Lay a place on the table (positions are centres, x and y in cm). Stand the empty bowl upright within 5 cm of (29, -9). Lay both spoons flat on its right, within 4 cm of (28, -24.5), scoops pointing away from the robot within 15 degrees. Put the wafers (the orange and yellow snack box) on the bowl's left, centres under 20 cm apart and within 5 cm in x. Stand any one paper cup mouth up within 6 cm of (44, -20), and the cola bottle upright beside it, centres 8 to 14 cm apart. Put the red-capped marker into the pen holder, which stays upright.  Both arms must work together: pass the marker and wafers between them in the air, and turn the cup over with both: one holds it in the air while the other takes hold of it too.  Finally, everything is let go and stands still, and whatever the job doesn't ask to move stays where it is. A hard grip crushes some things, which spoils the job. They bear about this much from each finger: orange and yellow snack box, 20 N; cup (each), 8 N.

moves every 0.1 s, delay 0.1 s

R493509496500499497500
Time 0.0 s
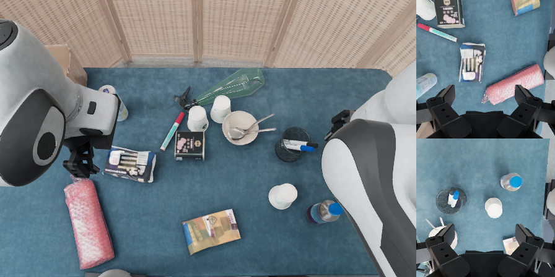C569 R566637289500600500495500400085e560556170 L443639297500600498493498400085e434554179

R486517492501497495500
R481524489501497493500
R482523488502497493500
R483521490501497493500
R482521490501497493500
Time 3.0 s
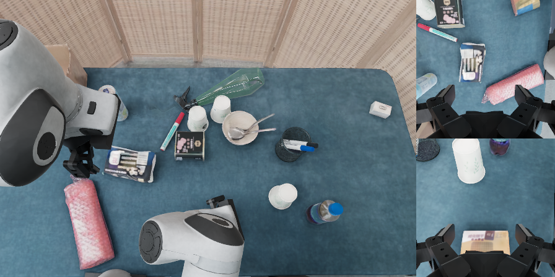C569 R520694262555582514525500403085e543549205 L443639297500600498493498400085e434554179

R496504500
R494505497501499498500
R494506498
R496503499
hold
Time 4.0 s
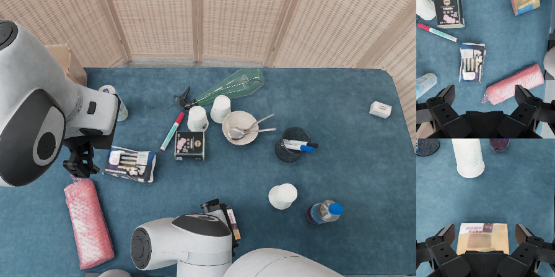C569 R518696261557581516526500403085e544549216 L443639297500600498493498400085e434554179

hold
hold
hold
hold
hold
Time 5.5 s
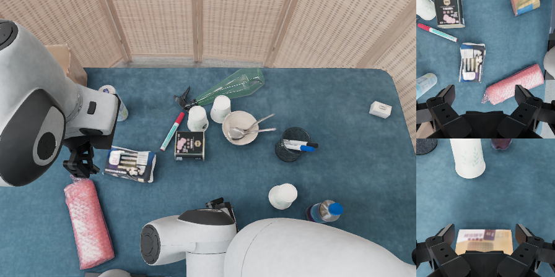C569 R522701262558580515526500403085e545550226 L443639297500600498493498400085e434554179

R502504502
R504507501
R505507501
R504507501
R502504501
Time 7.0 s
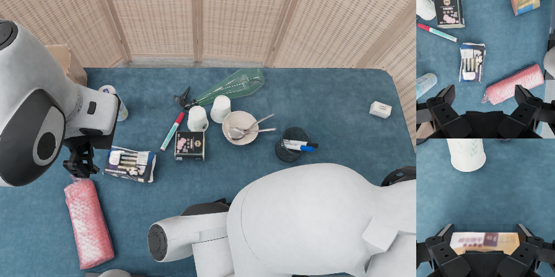C569 R524710263558580516526500404085e546555241 L443639297500600498493498400085e434554179

R499502499
R499501499500500501493
R500500499500500501493
R500500499500500500495
hold
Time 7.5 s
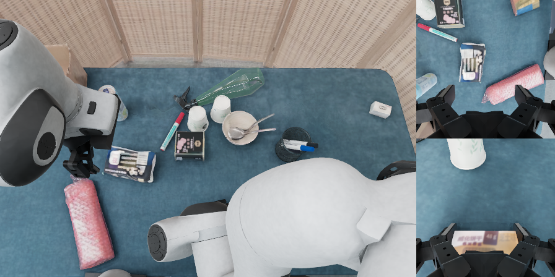C569 R524710263558580516526500404078e546555240 L443639297500600498493498400085e434554179

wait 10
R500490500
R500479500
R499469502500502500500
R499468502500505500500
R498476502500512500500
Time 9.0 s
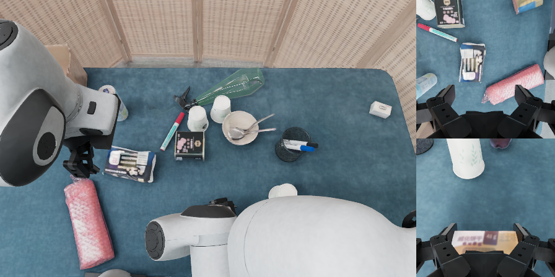C569 R523701263558580513522500402078e546551230 L443639297500600498493498400085e434554180

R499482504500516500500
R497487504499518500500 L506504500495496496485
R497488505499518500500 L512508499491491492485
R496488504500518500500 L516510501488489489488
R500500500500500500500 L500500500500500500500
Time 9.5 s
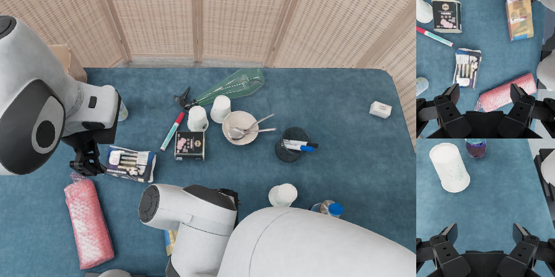C569 R522694264559581493489500401078e546549223 L447643296510599488503488401070e434553183

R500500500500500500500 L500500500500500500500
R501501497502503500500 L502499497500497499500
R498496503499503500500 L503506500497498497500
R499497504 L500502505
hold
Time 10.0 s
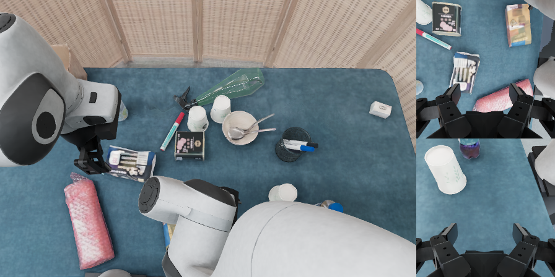C569 R522694264559580492488499401078e546549224 L447643296510599489504488401070e434551186

R500499502
R500499502
hold
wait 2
R491500497501496500507
R481500494500492500507
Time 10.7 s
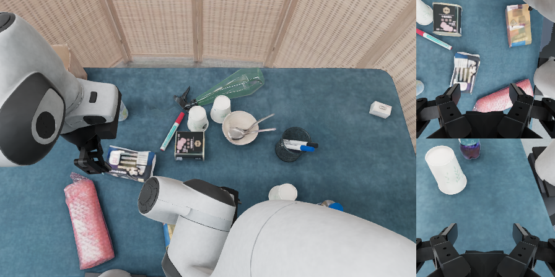C569 R522694264559580494491500400080e546550225 L447643296510599489504488401070e434552186

R473501491500490500505
R474501492500491500500
R486502497500495500500
R488501496500495500500
R487501496500494500500
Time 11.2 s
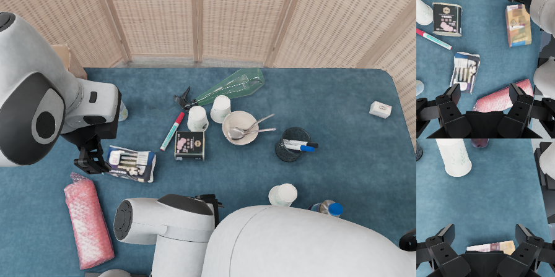C569 R512694261559580503505500400085e544551228 L447643296510599489504488401070e434552186

R483501495500494500500
R491501497500497499500
R494501499499498500500
R493502498500497500500
R491501497500497500500
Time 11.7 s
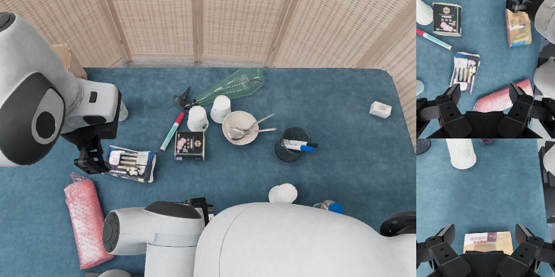C569 R506694260559581508513500401085e543552231 L447642296510599489504488401070e434552186

R492501496500497500500
R493501498
R493501498500497500500
R494501498
R498500499
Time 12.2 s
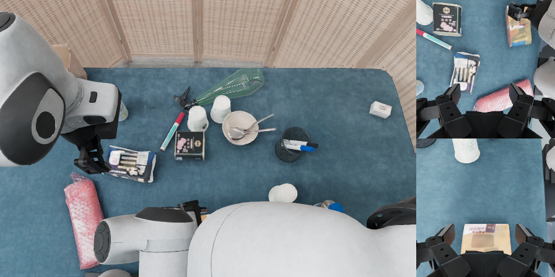C569 R502695258558581511518501402085e543553233 L447642296510599489504488401070e434552186

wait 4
R502503500
R503506500
R504508500
R504508501
R504506501
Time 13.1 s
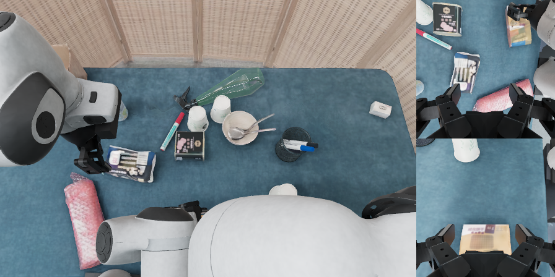C569 R504697259559580510517500401085e542553235 L447643296510599489504488401070e434552186

R504506500
R504507500
R502506500
R502506501
R502506500
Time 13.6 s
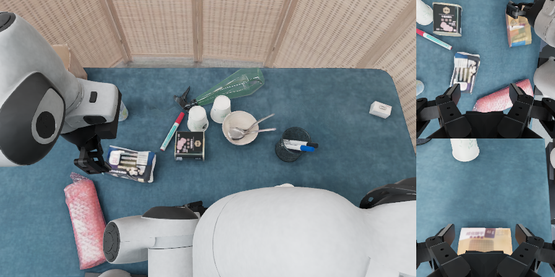C569 R506699259558580510517500402085e542554237 L447643296510599489504488401070e434552186

R504507500
R504508500
R504507501
R503507501
R504507501
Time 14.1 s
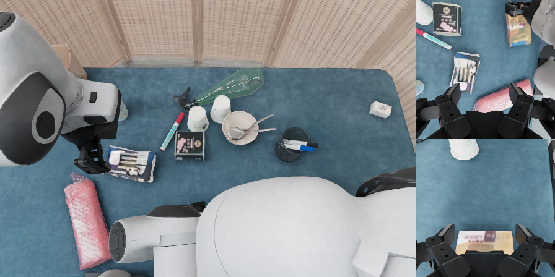C569 R508702259559580510517500401085e542555239 L447643296510599489504488401070e434552186

R503506500
R502506500
R500507500
R500507500
R500508500
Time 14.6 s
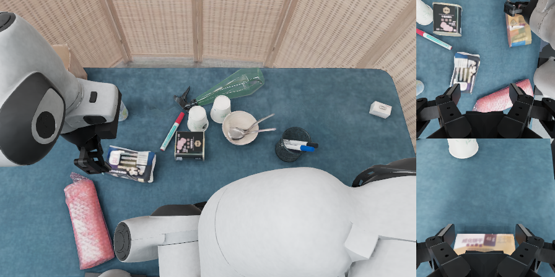C569 R509705259558580510517500402085e542557242 L447643296510599489504488401070e434552186

R499508501
R499507500
R499507500
R499507500
R499506500
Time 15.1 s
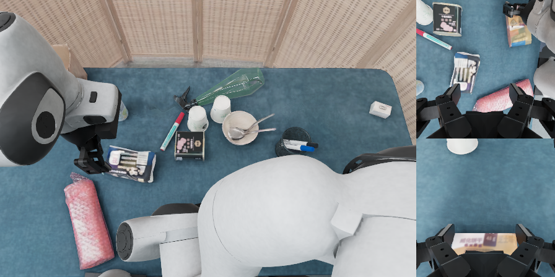C569 R509708259559580511517500402085e541559246 L447643296510599489504488401070e434552186

R499507500
R499508500
R499508500
R499505500
R499502500
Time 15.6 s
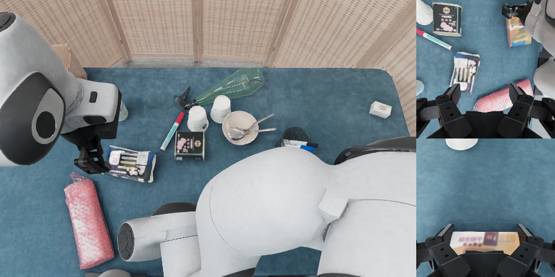C569 R509710259559580510517500402085e540560248 L447643296510599489504488401070e434552186

R499502500499500500493
R499501500499500500493
R499502499499500500495
R500502499
R500502499
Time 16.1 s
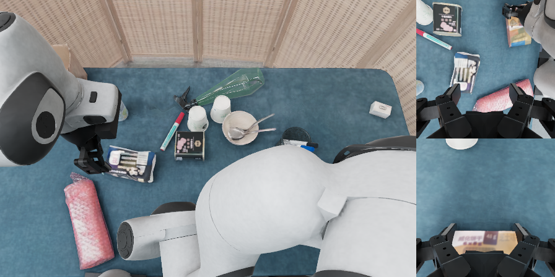C569 R509710259559580510517499402078e541560248 L447643296510599489504488401070e434552186

R500502499
R500502499
R500502499
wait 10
R500497499
R500492499
R500487499
R501484500
R501491499
R501497500
hold
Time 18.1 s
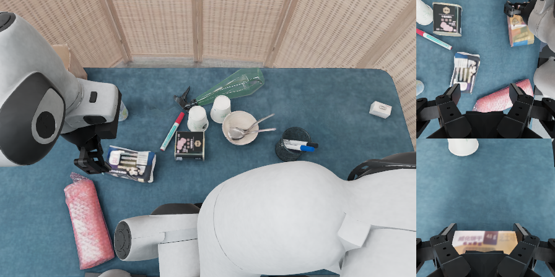C569 R509706259558581510517499402078e542557242 L447643296510599489504488401070e434552186

hold
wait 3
R500488500
R501477500501501500500
R502472501501508500500
R503477501500514500500
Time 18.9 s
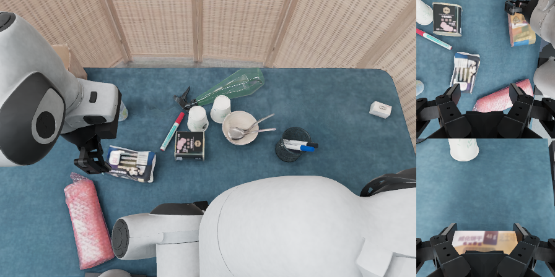C569 R509699260559580509513502401078e543554237 L447643296510599489504488401070e434551187

R502485503498518500500 L506504499495496496500
R502488506499519500500 L512507499491492492500
R501488505499519500500 L515510501488490490500
R501489504500519500500 L515509502489489490500
R501488505500520500500 L517508500489489489500
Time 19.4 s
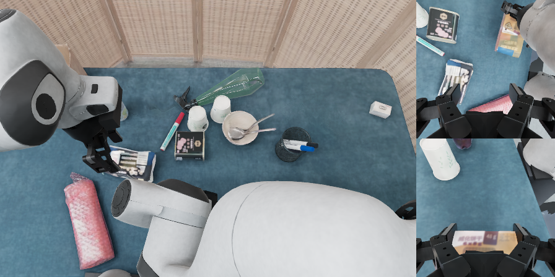C569 R510692262558581487478500402078e546552232 L452647296524594476515472405070e434549196

R502488504500519500500 L516507500489489489500
R502488504499519501500 L516508500489490490500
R501488504500519500500 L516508500489490490500
R501488504500519500500 L516508500489489489500
R500489504500519500500 L515508500489489489500
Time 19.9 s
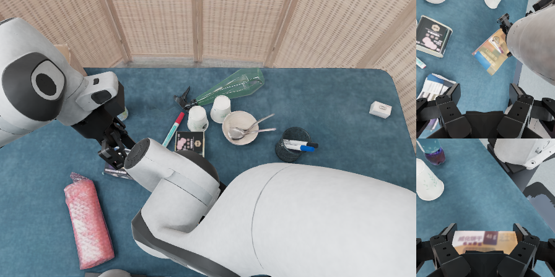C569 R511686265550581468445501416078e548551231 L460651295547581465526450417070e434547209

R501488505500519501500 L515508501489489489500
R501488505499519501500 L517508501489489490500
R501488505499519500500 L516507501489489490500
R501488504500520500500 L516507501489489489500
R500488504500519500500 L515508501489489489500
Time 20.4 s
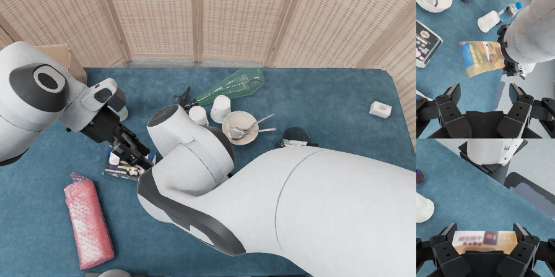C569 R512681268535581452419500441078e550550229 L468656295568563462530429436070e434547221

R501488504500519501500 L515509501489489489500
R500489505500519500500 L516508501489489490500
R501489505500519500500 L516507501489489489500
R501488505500519500500 L515508501490489489500
R500488505500519501500 L514508501490489489500
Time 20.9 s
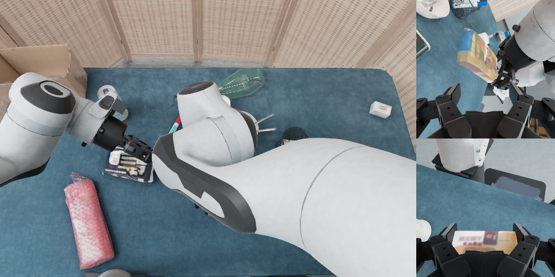C569 R513675271516581443404501473078e551549225 L476661295585541466526412459070e434549233

R501488505500519501500 L515508501490489490500
R501489504500519501500 L515507501489489490500
R494490503500516500500 L515508502489488490500
R488492503500513500500 L514508502490488489500
R489496501500507500500 L509505501495493493500
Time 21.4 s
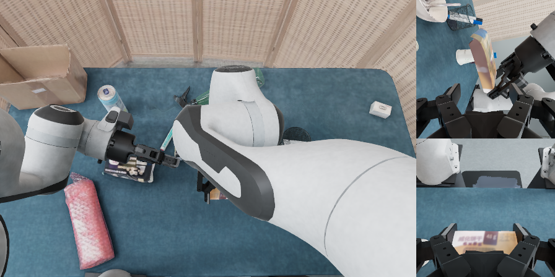C569 R511670273498581441400501504078e551548220 L484665295596519479515403482070e434552244

R496499501 L508504500495495494500
L508502503494494495500
L509504501494493494500
L506505500497495496500
L505501501497496496500
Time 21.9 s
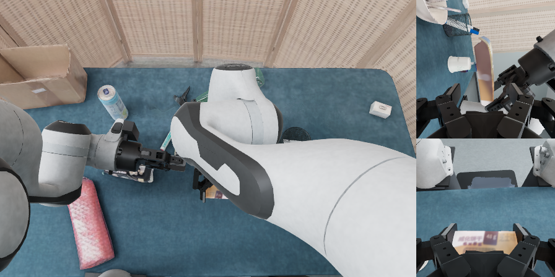C569 R510669274497581441400500506078e551548220 L488668295599509486508401493070e435555251

L505501502496496496500
L506503501495495495500
L506504501496495495500
L505502501497495496500
L503501501499497498500
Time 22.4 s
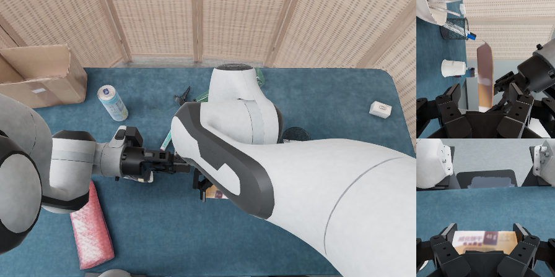C569 R510670274497581441400500506078e551548220 L491669295600501493501400501070e435557255

hold
hold
hold
hold
L511497500
L521496499
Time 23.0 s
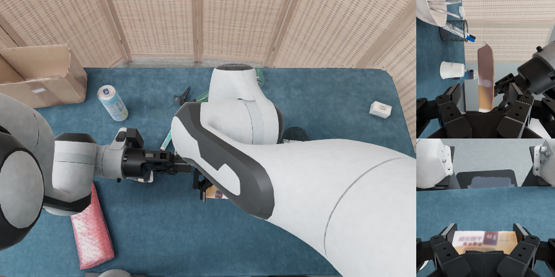C569 R510670274497581441400500506078e551548220 L492669295600500494500400501070e435558256

L520497499
L515499499
L511499500
L514500499499500501500
L510500500
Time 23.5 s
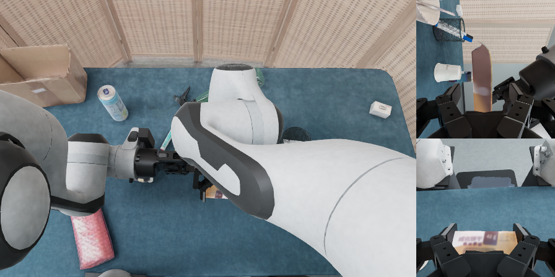C569 R510670274497581441400500506078e551548220 L501668295600500494500400501070e438557254

L506500501
L505500500
L508500499
L509500499
L508500500
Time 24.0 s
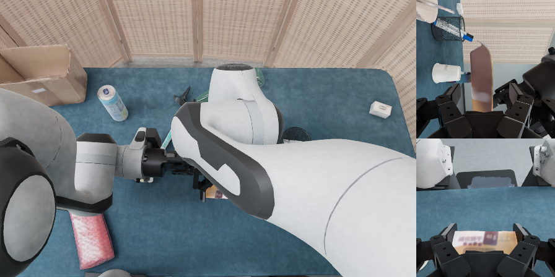C569 R510670274497581441400500506078e551548220 L504668295600500494501400502070e439556254

L507500500
L504500500
hold
L500500500500500500460
L500500500500500500460
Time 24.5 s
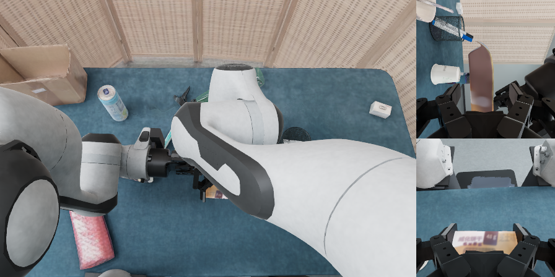C569 R510670274497581441400500506078e551548220 L506668295600501494501400501067e440556254

L500500500500500500460
L500500500500500500466
L500500500500500500475
L500500500500500500484
L500500500500500500493
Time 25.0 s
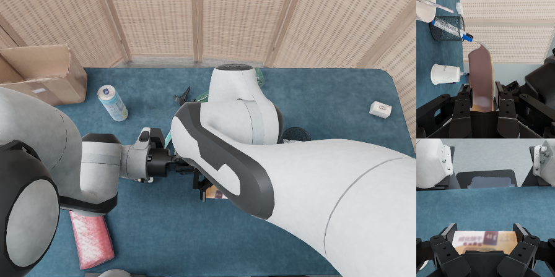C569 R510669274497581441400500506078e551548220 L506669295600501494501400501023e440556254

hold
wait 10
R500500500500500500507
R500500500500500500507
R500501501500500500505
L499502499
